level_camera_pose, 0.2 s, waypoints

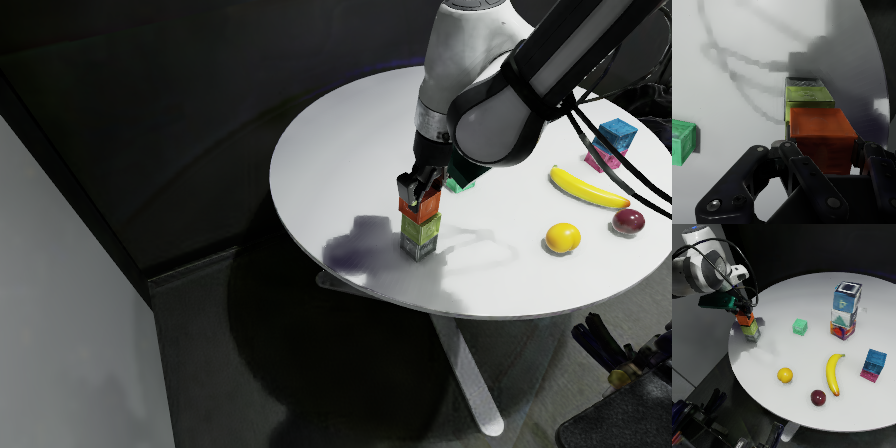R 117 509 540, -8 99 10, -80 0 -60, 48. Camera 657, -6 72 69, 100 9 0
R529627385492599510420500440048

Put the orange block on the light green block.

R530628384491599512420500440009
